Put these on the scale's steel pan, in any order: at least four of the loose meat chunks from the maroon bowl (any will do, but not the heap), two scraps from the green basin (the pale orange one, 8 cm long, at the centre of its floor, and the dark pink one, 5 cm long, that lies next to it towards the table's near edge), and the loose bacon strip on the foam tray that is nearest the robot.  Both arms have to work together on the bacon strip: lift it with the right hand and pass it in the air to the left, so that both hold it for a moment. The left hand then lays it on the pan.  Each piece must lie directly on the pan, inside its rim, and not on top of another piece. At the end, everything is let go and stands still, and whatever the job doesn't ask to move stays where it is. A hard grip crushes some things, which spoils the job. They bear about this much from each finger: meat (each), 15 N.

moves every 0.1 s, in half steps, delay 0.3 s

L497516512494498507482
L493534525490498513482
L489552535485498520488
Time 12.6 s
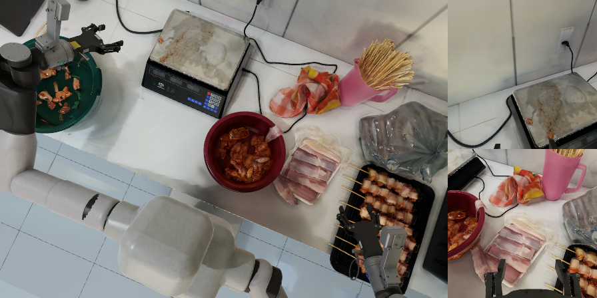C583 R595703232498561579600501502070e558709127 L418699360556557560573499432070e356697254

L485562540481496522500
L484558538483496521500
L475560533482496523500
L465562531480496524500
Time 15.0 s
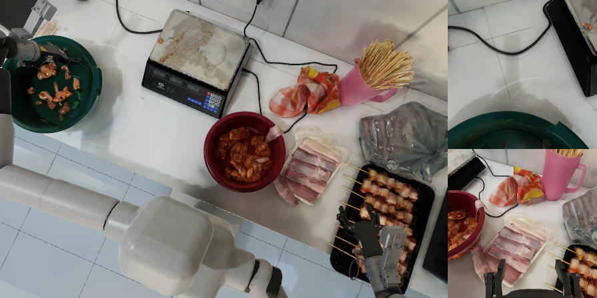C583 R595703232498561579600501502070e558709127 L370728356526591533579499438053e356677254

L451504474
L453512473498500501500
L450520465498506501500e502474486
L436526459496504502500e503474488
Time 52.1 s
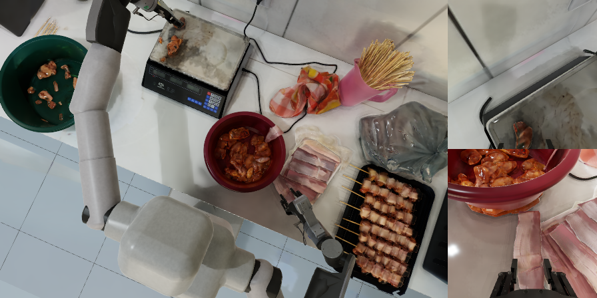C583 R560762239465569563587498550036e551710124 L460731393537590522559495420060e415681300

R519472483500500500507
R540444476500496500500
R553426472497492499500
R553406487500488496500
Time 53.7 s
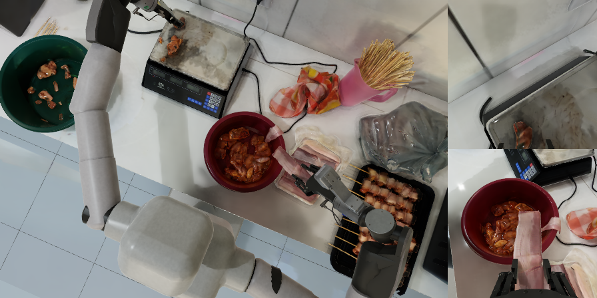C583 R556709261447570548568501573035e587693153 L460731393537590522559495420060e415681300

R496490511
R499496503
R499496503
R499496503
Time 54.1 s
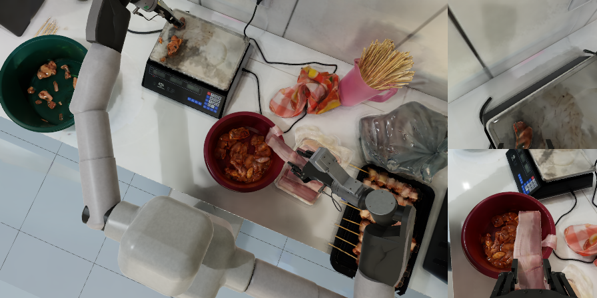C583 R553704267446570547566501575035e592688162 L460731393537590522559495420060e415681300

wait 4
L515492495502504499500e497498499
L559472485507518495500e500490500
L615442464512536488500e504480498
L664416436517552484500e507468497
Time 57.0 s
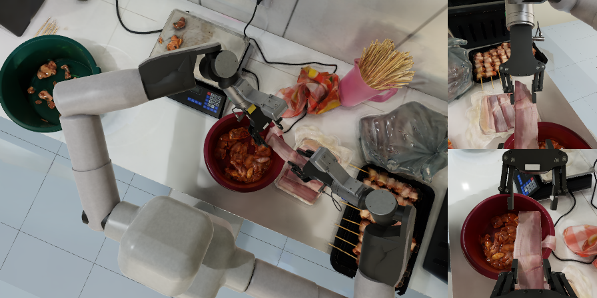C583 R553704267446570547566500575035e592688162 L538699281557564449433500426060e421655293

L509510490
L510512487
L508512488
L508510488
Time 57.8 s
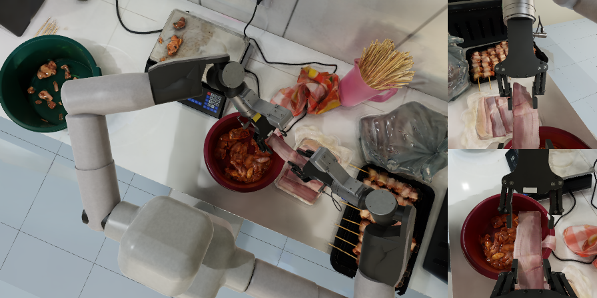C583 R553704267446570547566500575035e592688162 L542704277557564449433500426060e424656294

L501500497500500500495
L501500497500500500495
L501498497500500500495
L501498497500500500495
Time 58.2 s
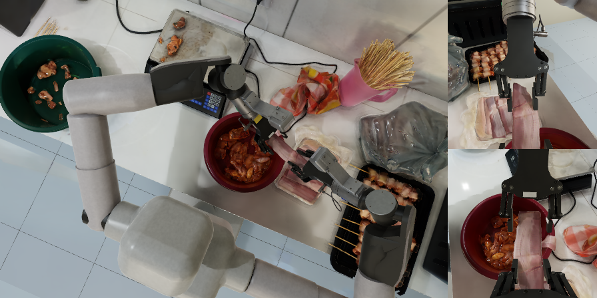C583 R553704267446570547566500575035e592688162 L542705276557564449433500426056e424656294

L499500498500500500495
L500500500500500500495
L500500500500500500495
L500500500500500500495
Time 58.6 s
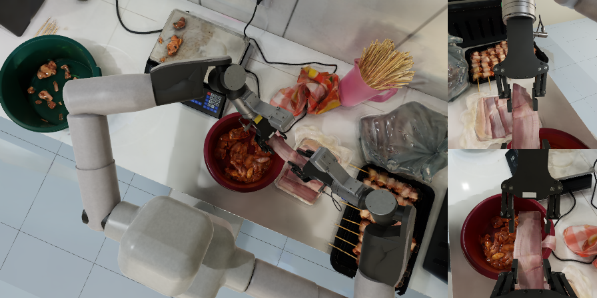C583 R553704267446570547566500575035e592688162 L542705276557564449433500426050e424656294

L500500500500500500495
L501500502500500500495
L501500502500500500495
L500500500500500500495
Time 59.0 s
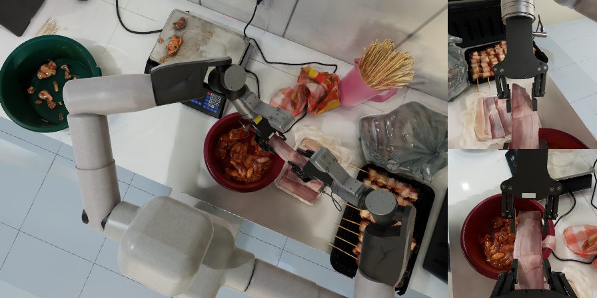C583 R553704267446570547566500575035e592688162 L542705276557564449433500426044e424656294

L500500500500500500495
L500500500500500500495
L500500500500500500495
L500500500500500500495
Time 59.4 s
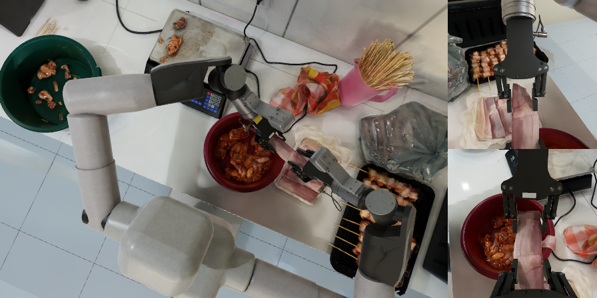C583 R553704267446570547566500575035e592688162 L542705276557564449433500426038e424656294

L500500500500500500495
L500500500500500500495
L500500500500500500507
hold
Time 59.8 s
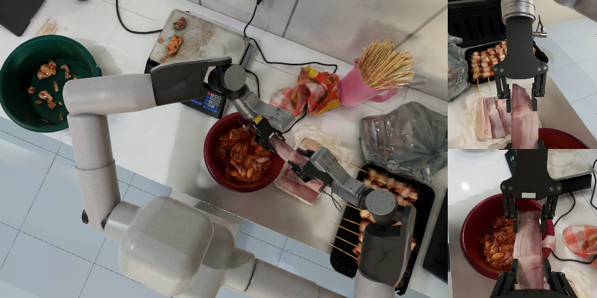C583 R553704267446570547566500575035e592688162 L542705276557564449433500426036e424656294

hold
hold
hold
hold
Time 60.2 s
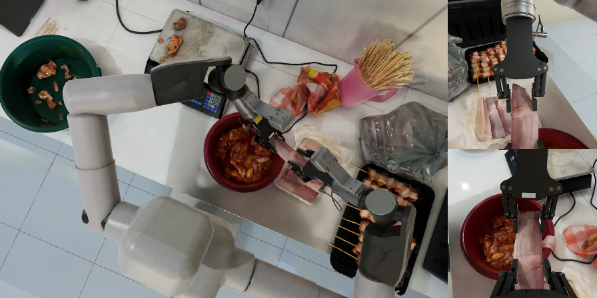C583 R553704267446570547566500575035e592688162 L542705276557564449433500426035e424656294

R500500500500500500521
R500500500500500500521
R502500499500500500515
hold
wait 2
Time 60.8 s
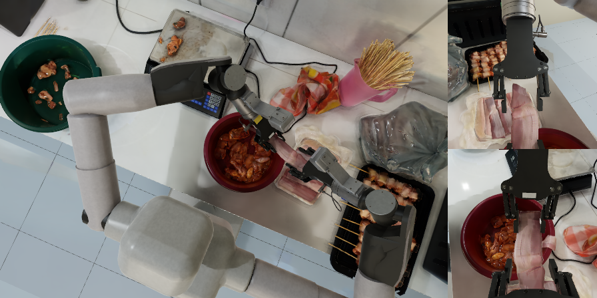C583 R553704267446570547566500575054e592688162 L542705276557564449433500426035e424656294

hold
R504480500501506497500
R508460499503510497500
R520432496499520492500
R532418492494528485500
R534410498497532484500
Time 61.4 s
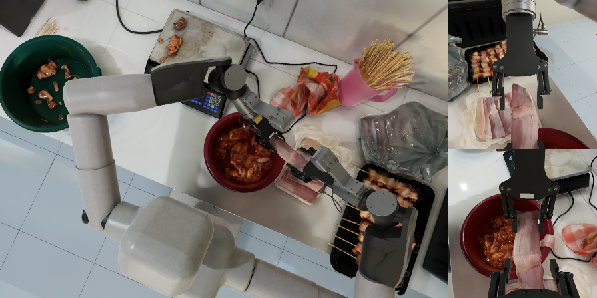C583 R554701267447570549568500573055e592688163 L542705276557564449433500426035e424656294

R518442496496514491500
R524442489489514490500e474384476
R539422485482522484500e453342468
R564394481479538478500e421300454
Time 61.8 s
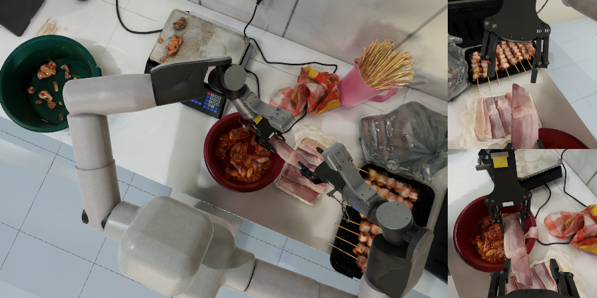C583 R560687266464575555581496559055e593681166 L542705276557564449433500426035e424656294

R577390477481544478500e407304447
R582396472487546480500e397330445
R559428480496532486500e428404460
R525474491501512493500
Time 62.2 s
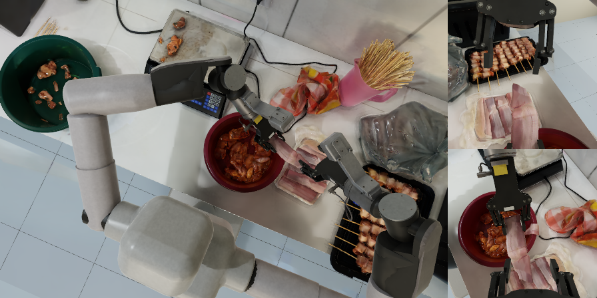C583 R560681266468582548582499557055e590667166 L542705276557564449433500426035e424656294

R504502498
hold
hold
hold
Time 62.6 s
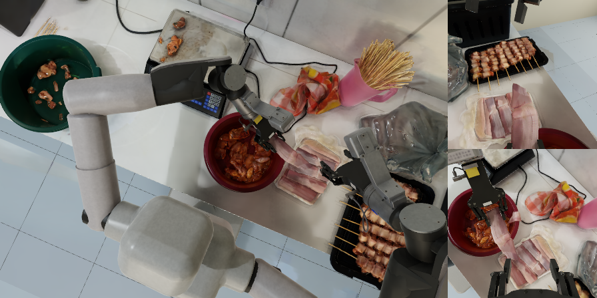C583 R568670264483585549590493542055e578649160 L542705276557564449433500426035e424656294

L501500502e500500500
L506498508499496498500e496502502
L513494518499490494500e492504501
L517492529498482490500e484506503
L517490538497478488500e479508503
L519490548496474486500e477510503
L518490560496470486500e474510505
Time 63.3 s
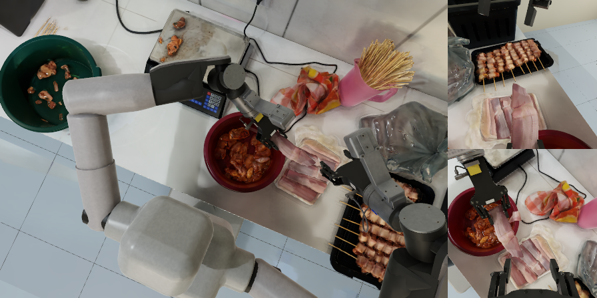C583 R569670264483585549590493542055e578649160 L545703279563562453439502421035e423657294

L516492570496464486500e471512504
L510490581495460485500e467514504
L503492591495458485500e464516503
L493496602494454487500e463516501
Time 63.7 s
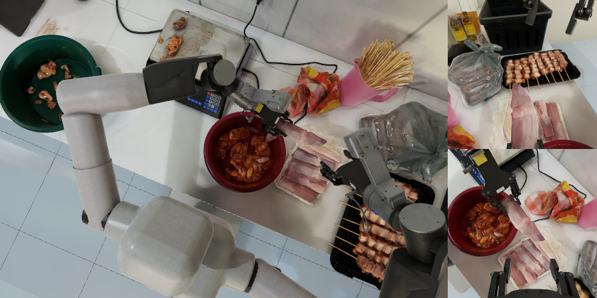C583 R569670264483585549590494542055e578649160 L550700292578553468458506409035e418659295

L480500607492450488500e461518500
L467506613492446488500e458518499
L453514617492444492500e460520498
L439522615491444495500e460520498
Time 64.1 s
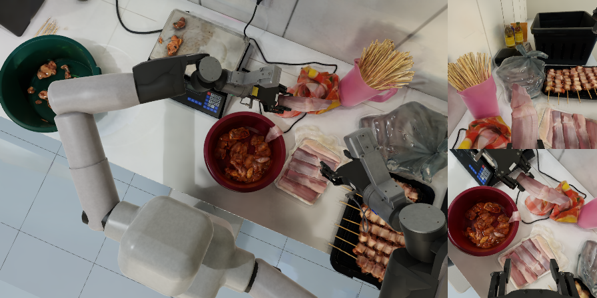C583 R569670264483585549590494542055e578649160 L549698313590543495491506401035e411662295

L425528612489444496500e459520496
L412536607488444499500e460520494
L398546600488444503500e460520494
L389550586487446506500e461518491
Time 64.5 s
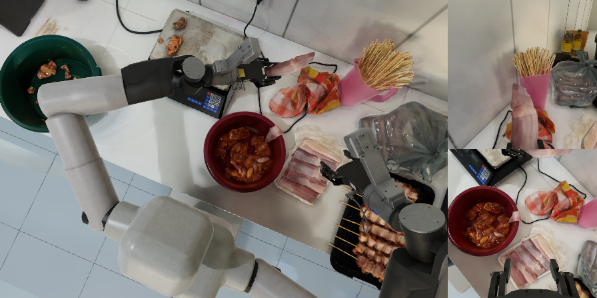C583 R569670264483585549590494542055e578649160 L538701337587539530533499405035e403665295

L384554573488448508500e463518490
L380558560489450509500e465518489
L378560545487452510500e466518489
L381560533485456511500e469516490
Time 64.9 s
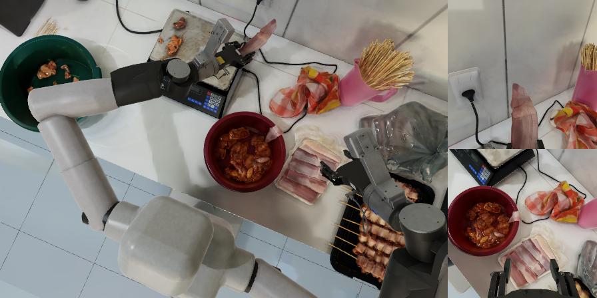C583 R569670264483585549590494542055e578649160 L515710357568545558567494426035e396669293

L387554522488460512500e471514489
L396550511488464512500e475512489
L408546504490470511500e478512490
L421538500491474510500e481510491
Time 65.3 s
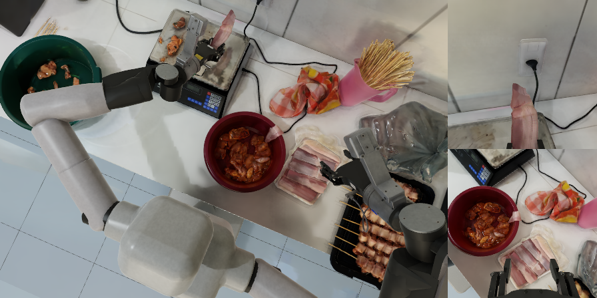C583 R569670264483585549590494542055e578649160 L491721365542555572588495453035e390672291

L434532494491480509500e485508491
L454522494493486505500e489506494
L472514497497492503500e492504497
L489508496e497502499
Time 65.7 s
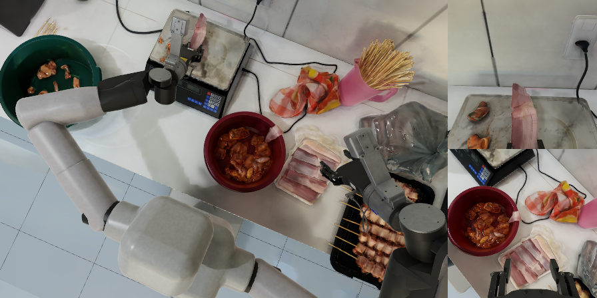C583 R569670264483585549590494542055e578649160 L476728365525562574595499469035e386674290

L497506497
L497504499
L499504498
hold
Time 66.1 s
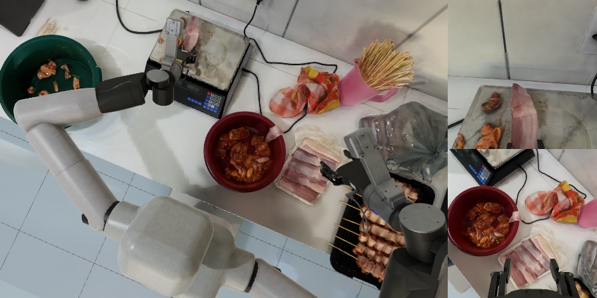C583 R569670264483585549590494542055e578649160 L471730365520564574596500474035e385674289

L499504498
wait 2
L500516500
L500528500
L499534498
L500524500
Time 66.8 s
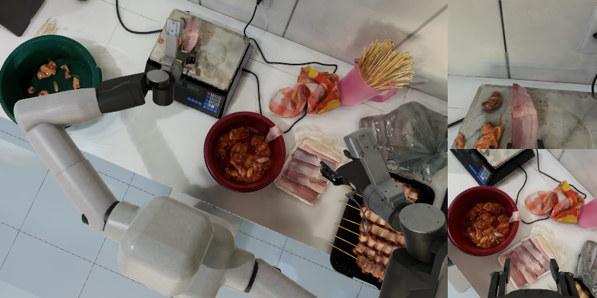C583 R569670264483585549590494542055e578649160 L471731365520564574597500474035e385675289

L502520499
L502516499
L500516500
L501516502
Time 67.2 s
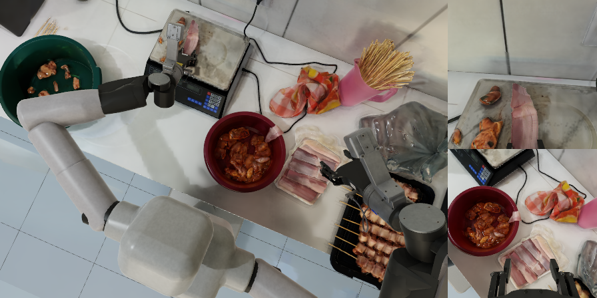C583 R569670264483585549590494542055e578649160 L471736365520564574597500474035e385676289

L503516501
L501514502
L501506502500500500514
L499502503500500500512
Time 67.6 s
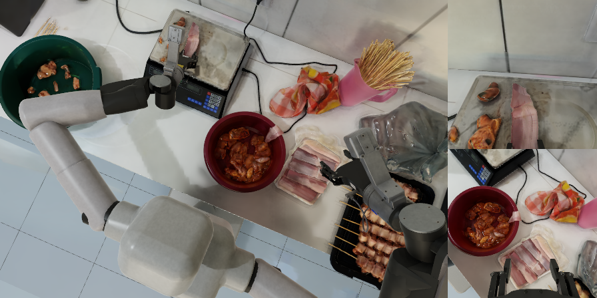C583 R569670264483585549590494542055e578649160 L471739364520564574597500474035e386677290

L501498502500500500508
hold
hold
hold
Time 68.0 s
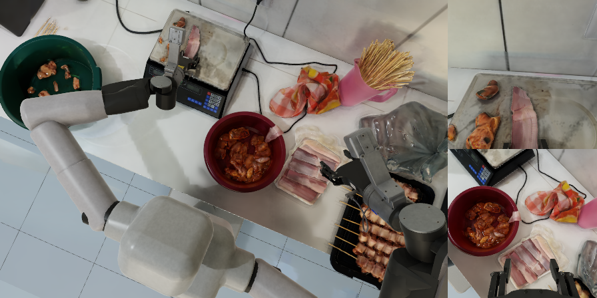C583 R569670264483585549590494542055e578649160 L471740364520564574597500474046e386677290

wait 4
L500476500
L500454500
L512444477496512500500
L524454450490524502500
L519468459492518501500
